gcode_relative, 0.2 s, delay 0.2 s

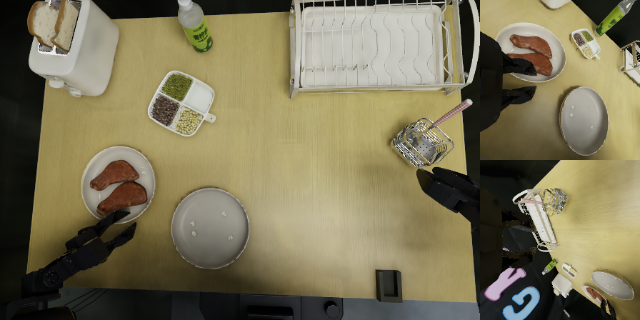R 347 -289 270, 62 44 -64, -10 86 49, 40. L 234 376 41, 44 -33 -84, -84 -48 -25, 26. Camera 300 1 854, 12 9 -99, 1 -100 -9

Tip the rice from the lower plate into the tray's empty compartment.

T1 G91 G1 X0.0 Y0.0 Z0.0 A0.0 B0.0 C0.0 S41.3
T2 G91 G1 X-7.5 Y6.1 Z16.6 A0.0 B0.0 C0.0 S27.6
